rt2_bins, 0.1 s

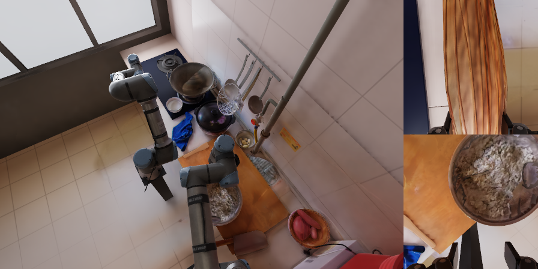R 287 54 382, -10 6 -99, -70 -71 3, 56. L 252 1014 75, 0 0 -100, -100 5 0, 54. Camera 58 -215 1419, 25 40 -88, 85 -52 0

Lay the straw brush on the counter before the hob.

0 128 128 128 128 128 128 91 128 128 128 128 128 128 213
